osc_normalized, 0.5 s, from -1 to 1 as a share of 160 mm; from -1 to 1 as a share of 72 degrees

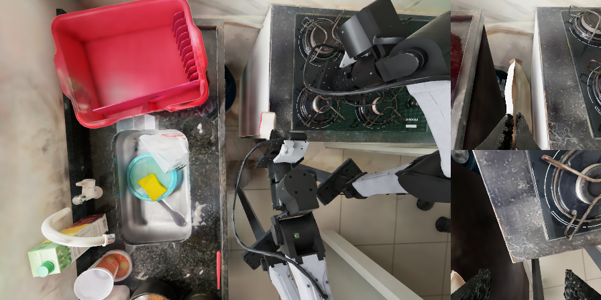R 374 -254 203, 2 -4 -100, -85 -53 1, 55. L 374 -71 214, 61 -58 -53, -70 -72 -1, 6. Camera 473 58 667, -9 0 -100, -67 -74 6

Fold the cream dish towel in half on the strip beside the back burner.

[0.015, -0.005, -0.022, 0.001, 0.012, -0.022, -0.15, -0.069, -0.363, -0.199, 0.007, 0.004, -0.118, 1.00]
